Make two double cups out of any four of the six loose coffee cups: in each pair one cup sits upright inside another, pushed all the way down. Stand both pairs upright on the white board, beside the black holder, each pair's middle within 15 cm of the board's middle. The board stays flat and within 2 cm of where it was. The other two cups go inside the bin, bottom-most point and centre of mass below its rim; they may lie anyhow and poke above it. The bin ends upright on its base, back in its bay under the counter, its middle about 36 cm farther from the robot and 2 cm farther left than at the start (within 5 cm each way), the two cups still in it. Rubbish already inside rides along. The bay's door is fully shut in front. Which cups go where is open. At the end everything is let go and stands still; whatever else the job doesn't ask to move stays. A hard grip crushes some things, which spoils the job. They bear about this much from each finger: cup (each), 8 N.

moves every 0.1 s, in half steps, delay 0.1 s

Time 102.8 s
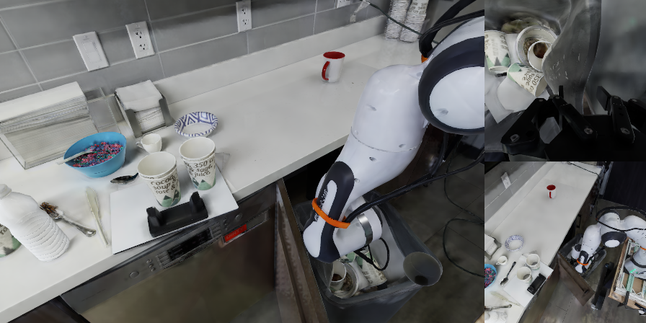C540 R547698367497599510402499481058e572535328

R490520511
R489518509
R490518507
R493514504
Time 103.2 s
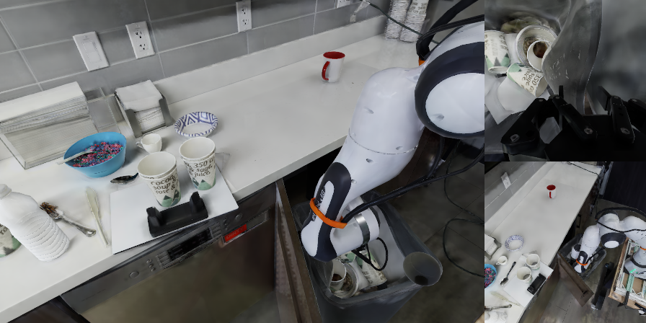C540 R546700368497599510402499482058e571536328

R497508502
R500500500
R500500500
hold
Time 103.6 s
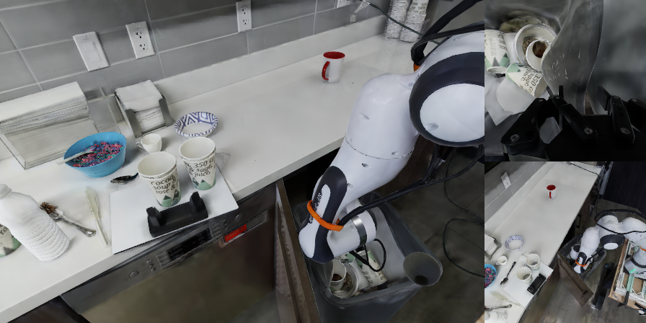C540 R546701368498599510402500483058e570538328

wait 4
R499504498499500506500
R495512496499498513500
R492528495498498516500
R494544499497498517500
R497558502499498513500
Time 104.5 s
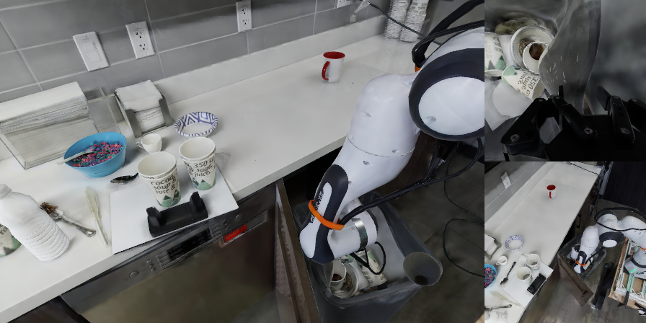C540 R546704367495599509402496483058e572540331

R492564505501496509500
R487556506503496508500
R483546504504496507500
R482530505503496505500
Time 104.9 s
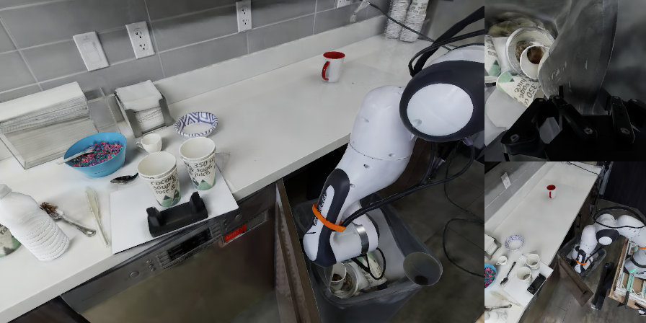C540 R547712367493599507402494483058e575547337

R484516505503498505500
R486506507503498505460
R487504506503496505460
R489502505503496505460
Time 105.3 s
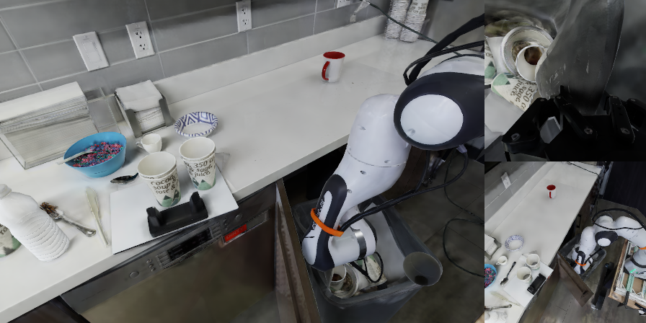C540 R546715367492599508402494483051e575550338

R489502502503496505460
R492502503502498503462
R502502503502498503471
R510504505501498502480
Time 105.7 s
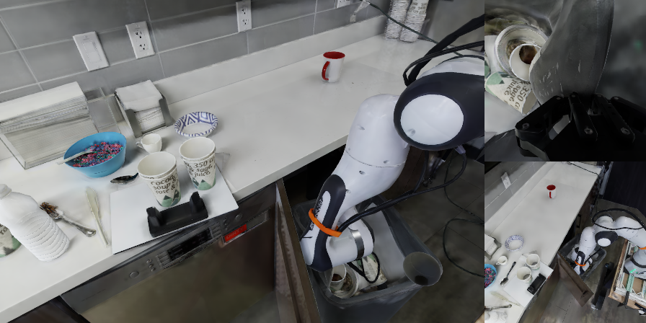C540 R544714367491599508402492483020e575551338

R510504505501498502480
R510504505501498502480
R510504505
R510504505
R510504505
R510504505
R513484498501496502490
R519480492501492502490
R527476480501486502490
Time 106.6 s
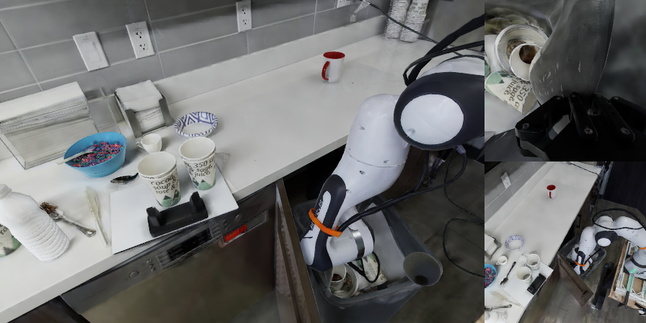C540 R544714367490599508402492481020e575551338

R536476467501482502490
R544476457501478502490
R548474452501478502490
R551478450500476500490
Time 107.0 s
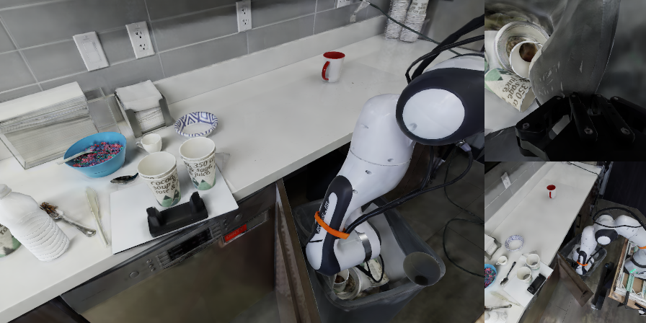C540 R546714364489599508404492473019e577550339

R552480452500476500490
R552484452498476501490
R552480452498476501490
R552484452498474501490
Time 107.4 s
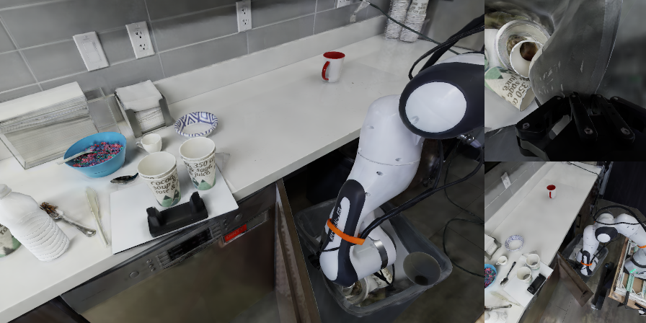C540 R552714358489599507407492463019e579550342

R550482453498474501490
R547480455499474503490
R543484460499474503490
R532486469499480503490
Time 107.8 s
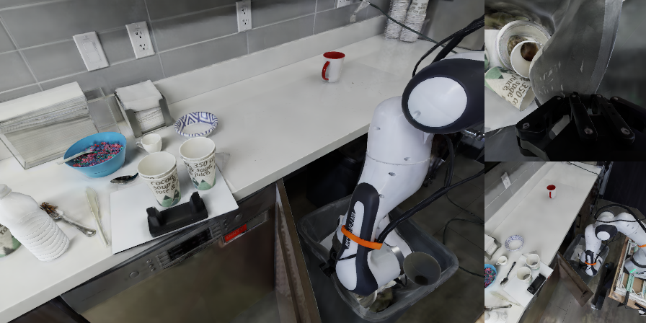C540 R558714351489599505412493454019e582550344

R526490474499482503490
R522494479501482504490
R520496480501482504490
R520500480501482504490
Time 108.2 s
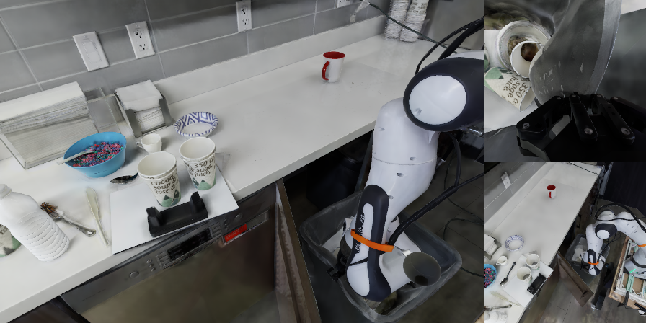C540 R562714348489599504415493449019e584550345

R515498483499484503490
R517502482499484503490
R518500481499484503490
R518500481499484503490
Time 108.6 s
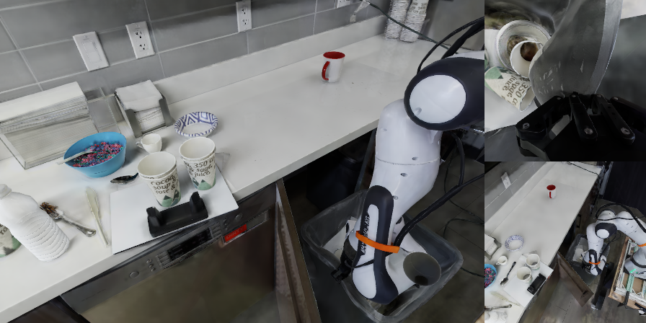C540 R564714347488599504416492446019e585551346

R517500482499484503490
R513502484499486503490
R511500488499488503490
R510502489499490503490e504502502
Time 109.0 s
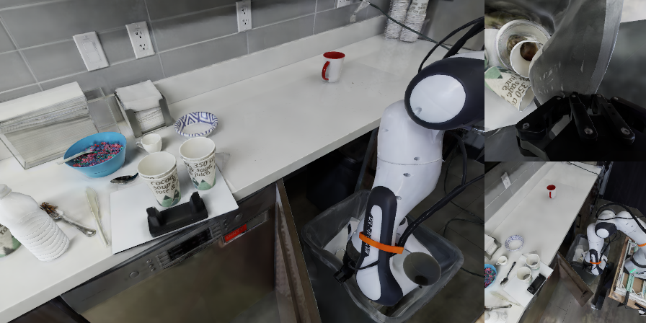C540 R565714346488599504418492444019e586551347

R500500500500500500490
hold
R500498500
hold
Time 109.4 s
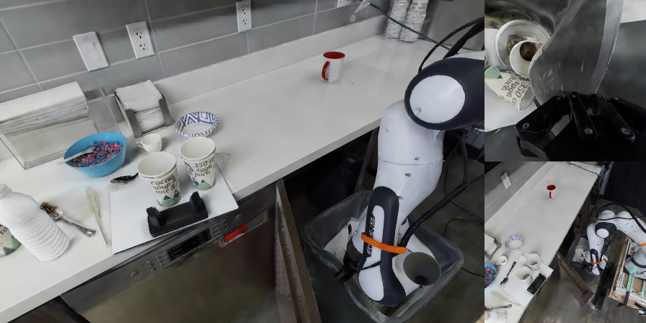C540 R565714346488599503418492444019e586551347

hold
Re500498500
Re500498500
hold
R500498500500500500535
R500498500500500500535
R500498500500500500535
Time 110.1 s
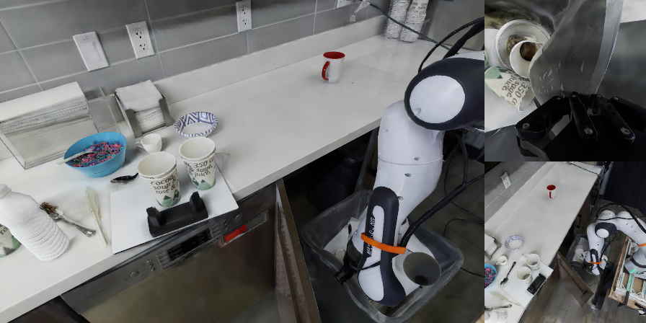C540 R565714346488599504418492444023e586551347

R497498499500500500527
R496498498500500500519
R495498496500500500510
R496498498
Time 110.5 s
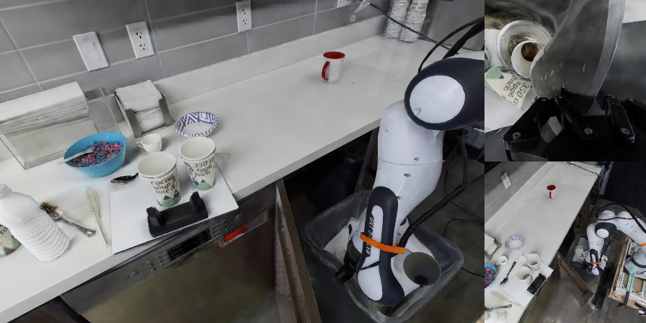C540 R566714346488599504418492444053e586551347

R497498499
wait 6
R498482501
R498466501
R500434500
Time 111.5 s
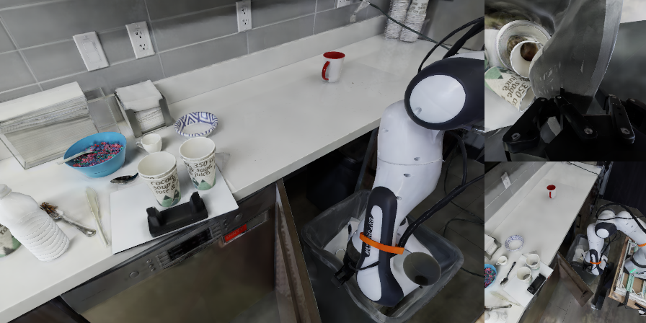C540 R565714346488599504418492444054e586550346

R504404495
R525396486495498496533
R542400477491498494533
R578426466483500489531
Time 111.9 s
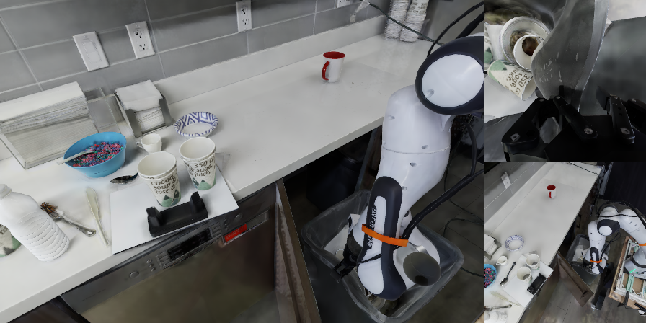C540 R565705347488599505418493443061e587542345

R607448459479502483522
R644468449471502478514
R669478444469502475505
R683480440467502471500
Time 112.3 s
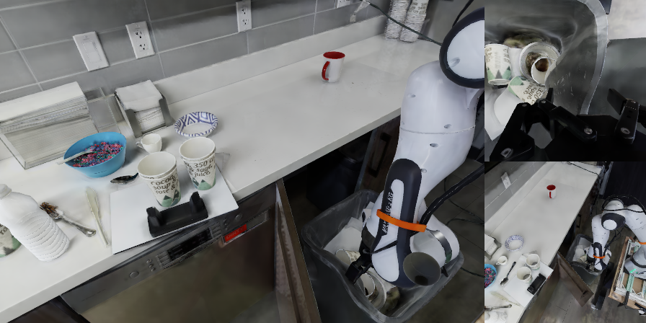C540 R578700341496600495417494445088e592533344

R688480437465500473500
R687480435465500473500
R683478436464500474500
R669480440467500476500
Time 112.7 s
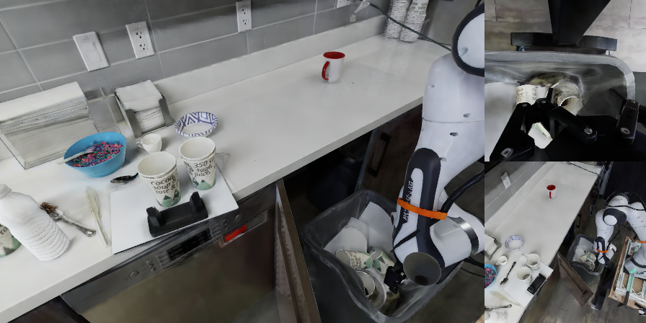C540 R606699333511597478415498447088e599530347

R656480446469500478500
R622490456476500482500
R594502465480498484500
R560520475487498492500
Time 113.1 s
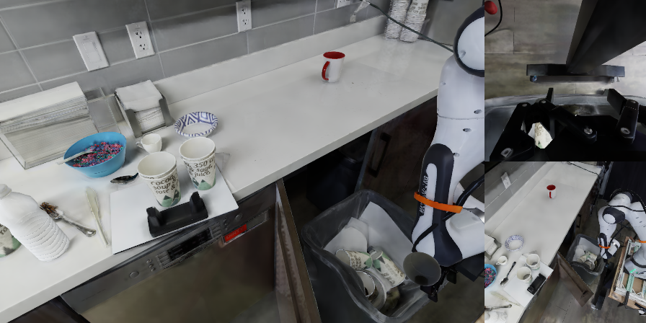C540 R628698326522591464414500448088e602530348

R538536482491498494500
R525534491495498496500
R518526498
R516516502
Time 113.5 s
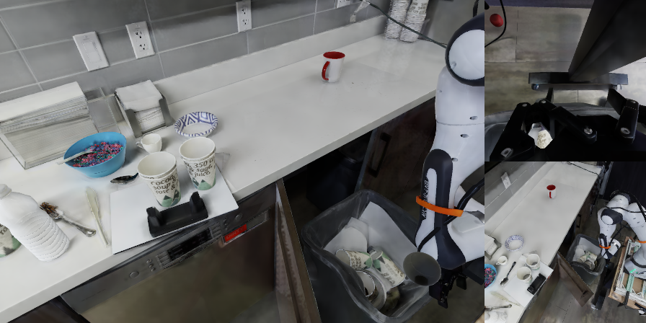C540 R633701323524589460414500448088e602534350

R512510504
R512506504
R511504502
R513504501
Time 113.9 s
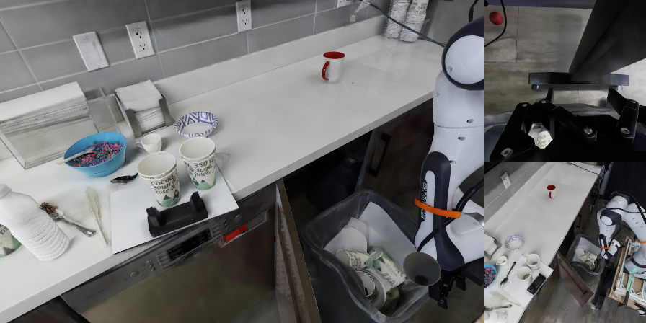C540 R633702323525588460415500447088e602535351

R507504500
R504502499
hold
hold
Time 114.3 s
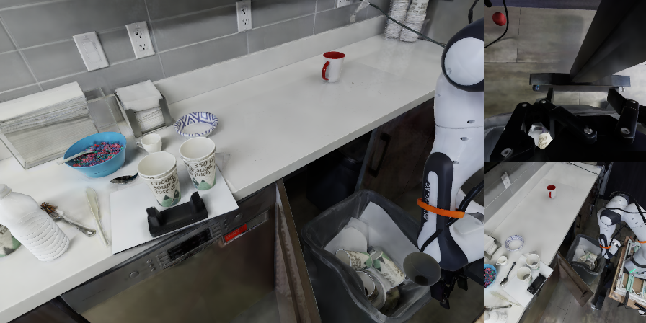C540 R635702323525588460415500447088e602536351

hold
hold
R497516499
R497532499
R497560499
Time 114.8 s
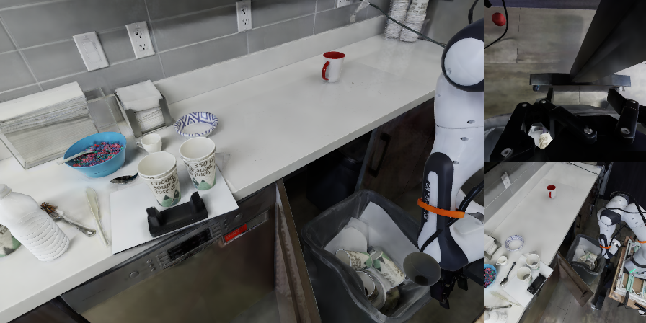C540 R635703323525588460415501448088e603537351

R497582499
R490580507502500503500
R483572514506500506500
R470550527511500510500
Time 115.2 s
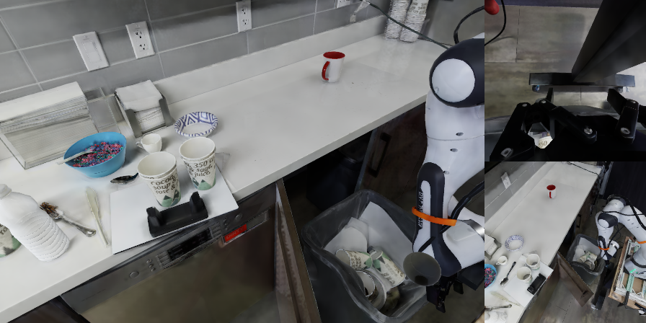C540 R635711324526588460415501447088e602545354

R461530540515500512500
R454514547516502513500
R453506552518502512500
R438504574523502516500
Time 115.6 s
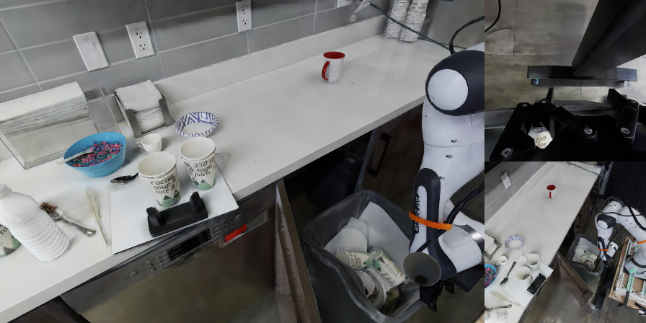C540 R633715327523590463415500447088e603549355

R426504591528500517500
R419502606531500518500
R417500614532500520500
R414498616530500521500
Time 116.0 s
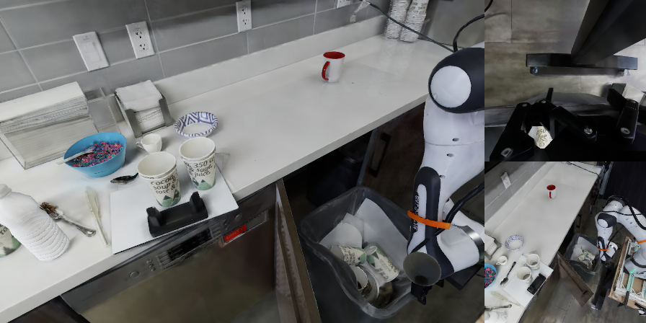C540 R627716334518594471415500447088e605549356

R414496614530500521500
R417494611529500519500
R418492609529500519500
R419492606529500519500
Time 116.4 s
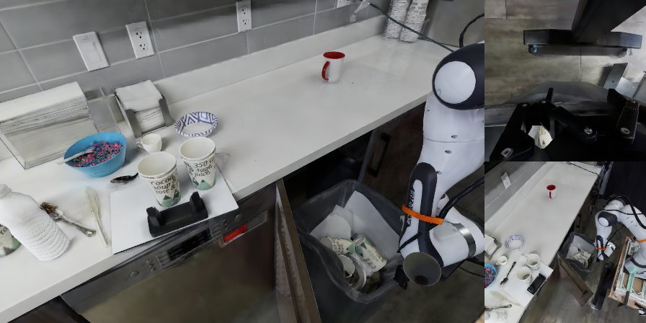C540 R618717347510598484415500448088e607548356

R419492606529500519500
R420492605529500519500
R420494605529500519500
R420494605526500519500
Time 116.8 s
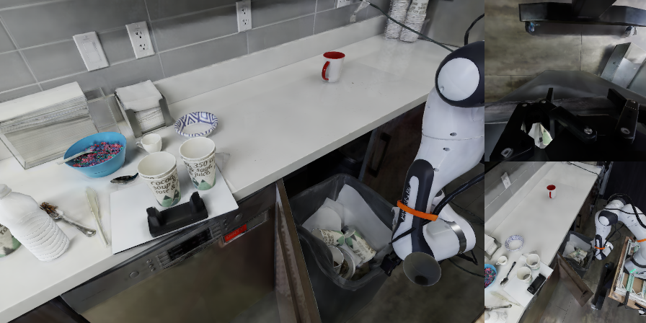C540 R611717357504600493415500448088e608548357

R420498605525498517500
R420500605524498515500
R420500605524498515500
R418502604524500515500
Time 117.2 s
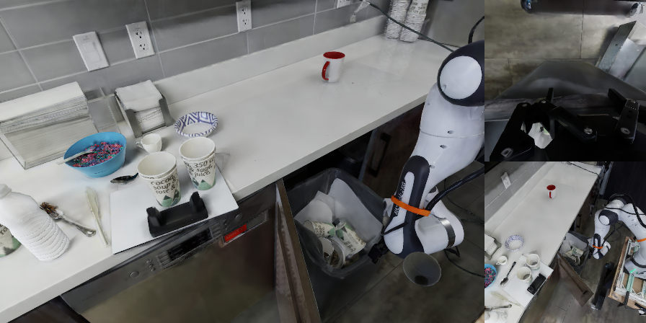C540 R603716369498600503415500448088e609549357

R418502604524500515500
R418502601524500515500
R418500601524498515500
R418500601524498515500
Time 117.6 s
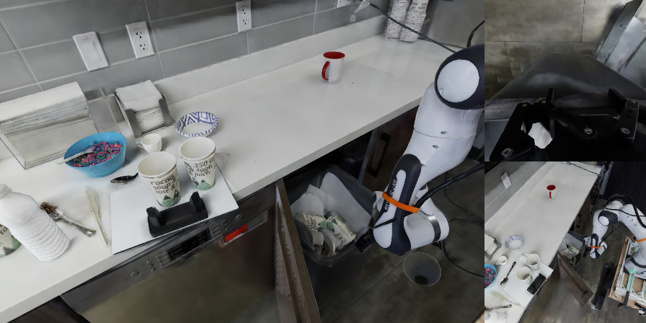C540 R596716379494599510415500448088e609551357

R418500604524498515500
R418498604524500515500
R418498604524500515500
R418498604523500514500
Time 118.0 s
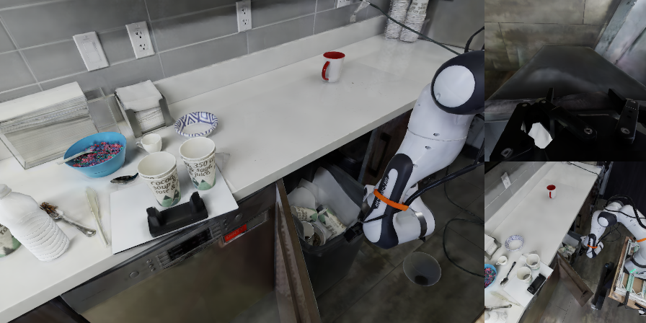C540 R589716389489598517415500448088e608554358

R420498605520500513500
R420498605520498513500
R420498605520498513500
R420498605519498511500
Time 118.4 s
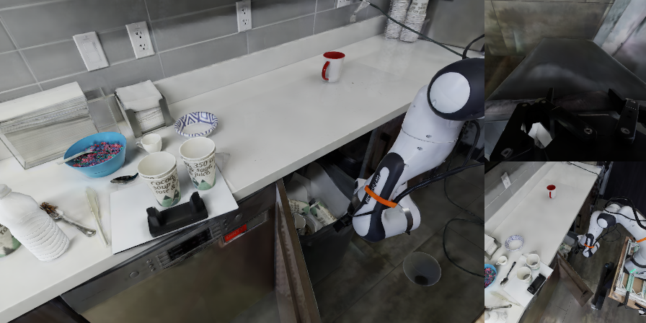C540 R581716401485596524415500448088e608557358

R420498605519498511500
R419500603519500511500
R421500599517498511500
R433500577514498510500
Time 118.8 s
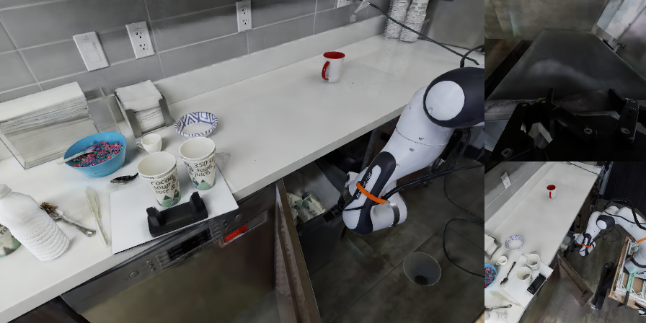C540 R575716413482594530415500448088e607562358

R438500569513498508500
R441500560512498507500
R443500556512498507500
R446500552510498505500
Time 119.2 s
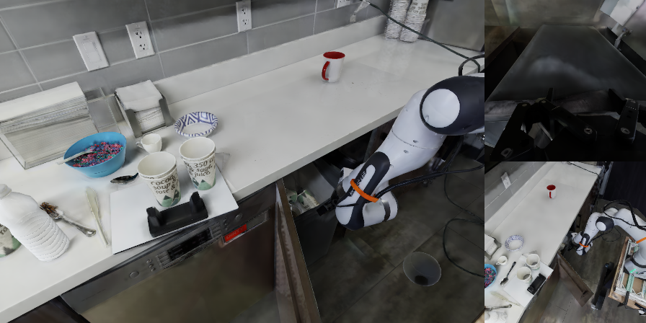C540 R570716420479592534414500448088e607566358

R450498544509498506500
R451498542508498505500
R453496538508498505500
R452496536508498505500
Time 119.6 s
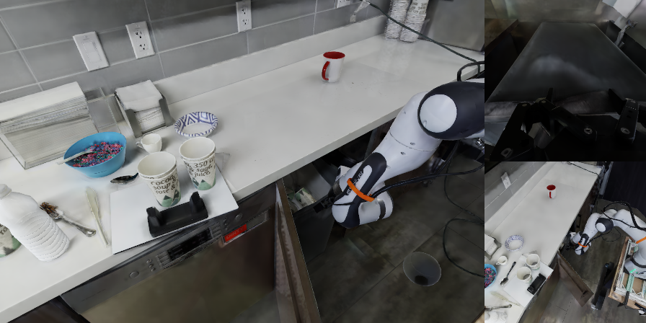C540 R568717424478591536414500448088e607568358

R452496536508498505500
R452496536508498505500
R454496532508498505500
R457496526507498503500
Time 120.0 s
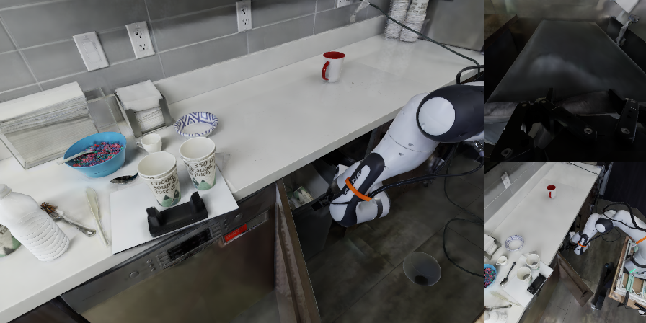C540 R567717427477590537414500448088e607569358

R459496522505498504500
R462494518505498504500
R463494517505498504500
R463494517505498504500
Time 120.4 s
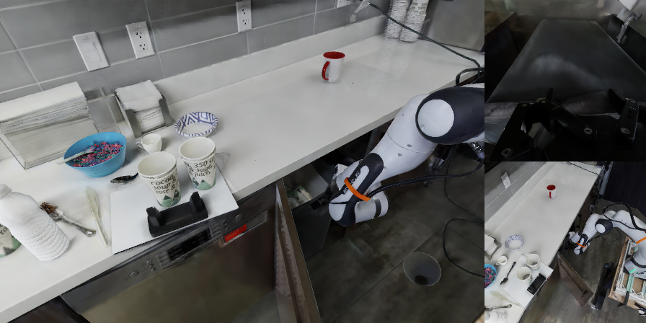C540 R566717428477590538414500448088e607570357

R463494517505498504500
R467494515
R469496511
R474496508
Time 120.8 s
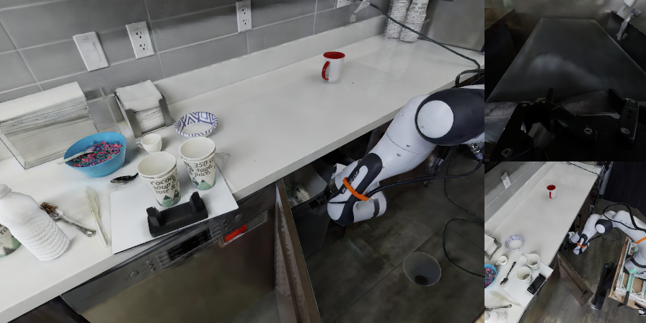C540 R565717429476589539414499449088e606571357

R479498504
R485498503
R491498501
hold
